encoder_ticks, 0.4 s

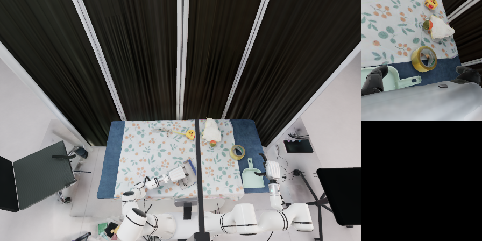R joints 1 -67 5 -82 -85 88 15, 348 -443 197, 58 52 -63, 80 -22 56, 106, tips -5 66 143, -9 160 139, -19 85 83, -35 87 75, -51 85 66. L joints -35 -125 -32 -23 -19 -76 175, 331 9 16, 12 -50 -86, 18 -84 51, 0, tips -2 100 106, 16 108 137, 24 79 93, 38 81 81, 52 81 67. Camera -86 48 1362, 54 -1 -84, -1 -100 1
2056,1285,2105,1110,1085,3047,2215,106,-5,66,143,-9,160,139,-19,85,83,-35,87,75,-51,85,66,1653,627,1680,1791,1837,1180,4040,0,-2,100,106,16,108,137,24,79,93,38,81,81,52,81,67

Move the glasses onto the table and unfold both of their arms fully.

2056,1285,2105,1110,1085,3047,2215,106,-5,66,143,-9,160,139,-19,85,83,-35,87,75,-51,85,66,1715,731,1690,1569,1845,1289,4057,0,-2,100,106,16,108,137,24,79,93,38,81,81,52,81,67
